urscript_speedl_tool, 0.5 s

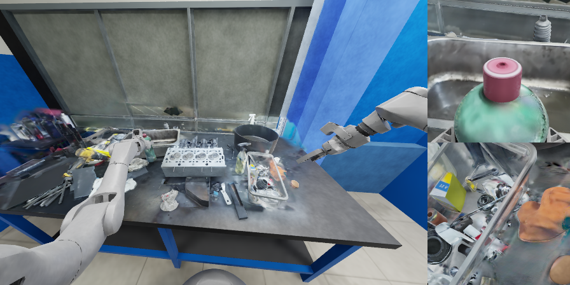R 504 399 507, -31 89 34, 91 18 37, 119. L -495 463 770, -29 43 85, 95 0 32, 73. Base. Camera 665, 1 50 86, 100 -2 0

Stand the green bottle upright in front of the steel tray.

speedl(in_tool([0.000, 0.000, 0.000, 0.00, 0.00, 0.00]), a=5) # right
rq_move(2) # right
speedl(in_tool([-0.055, 0.023, 0.017, -0.02, -0.08, 0.00]), a=5) # left
rq_move(115) # left
set_base([0.000, 0.000, 0.000])
